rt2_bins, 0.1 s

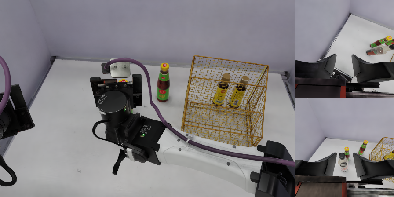R 327 126 305, 98 21 -3, 21 -98 -3, 59. L 183 358 321, 78 39 -48, 45 -89 0, 54. Camera -107 -1 777, 64 7 -77, 10 -100 0

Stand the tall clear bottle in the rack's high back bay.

0 127 130 126 129 127 128 72 128 128 128 128 127 128 91
